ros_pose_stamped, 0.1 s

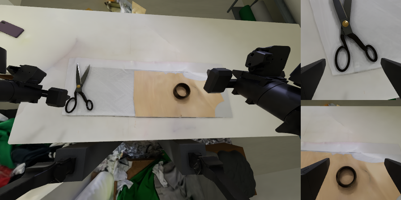R 347 -302 273, 75 3 -66, 3 -100 -2, 86. L 306 309 137, 20 -5 -98, -18 -98 1, 85. Camera 193 -45 539, 23 -7 -97, -2 -100 7
right_pose: {position: {x: 0.3469, y: -0.3023, z: 0.2734}, orientation: {x: -0.912, y: -0.007, z: -0.410, w: 0.014}}
right_gripper: {position: 0.0859}
left_pose: {position: {x: 0.3058, y: 0.3093, z: 0.1371}, orientation: {x: 0.990, y: -0.091, z: 0.104, w: 0.015}}
left_gripper: {position: 0.0853}

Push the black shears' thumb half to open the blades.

right_pose: {position: {x: 0.3469, y: -0.3022, z: 0.2735}, orientation: {x: -0.912, y: -0.008, z: -0.410, w: 0.014}}
left_pose: {position: {x: 0.3059, y: 0.3281, z: 0.1803}, orientation: {x: 0.978, y: -0.090, z: 0.186, w: 0.021}}
left_gripper: {position: 0.0860}
